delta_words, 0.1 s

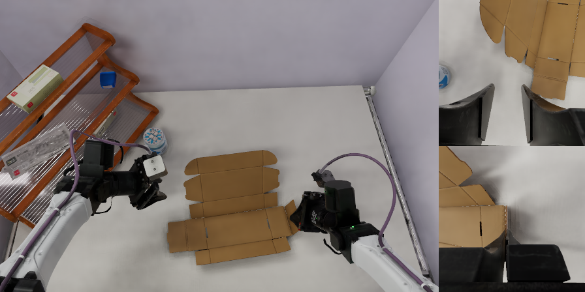R 217 885 243, -36 77 53, 92 38 7, 1. L -143 794 291, 78 56 27, 35 -3 -94, 45. Camera 918, 1 89 46, 100 -1 0

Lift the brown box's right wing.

R up 2 away 6 tipaway 7 cw 1 close 1 L right 7 up 8 away 7 tipaway 2 cw 4 tipright 3 close 1
